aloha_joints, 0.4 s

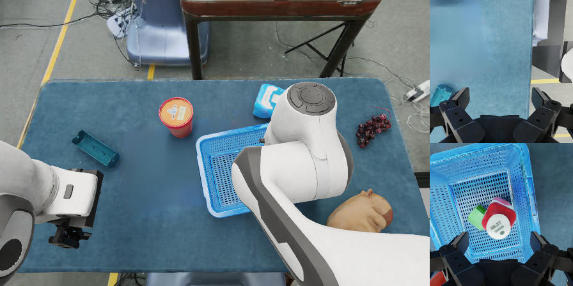R joints 4 -6 7 -138 1 132 55, 469 -156 220, 0 0 -100, -100 -2 0, 85. L joints 1 -40 1 -154 0 112 46, 325 255 309, -3 -2 -100, -100 -1 3, 85. Camera 258 -29 868, 39 3 -92, 3 -100 -2
[0.011, -0.698, 0.018, -2.682, -0.008, 1.952, 0.798, 1.00, 0.072, -0.097, 0.128, -2.407, 0.017, 2.307, 0.952, 1.00]

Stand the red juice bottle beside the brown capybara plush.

[0.011, -0.698, 0.018, -2.682, -0.008, 1.952, 0.798, 1.00, 0.069, -0.043, 0.124, -2.431, 0.009, 2.386, 0.950, 1.00]
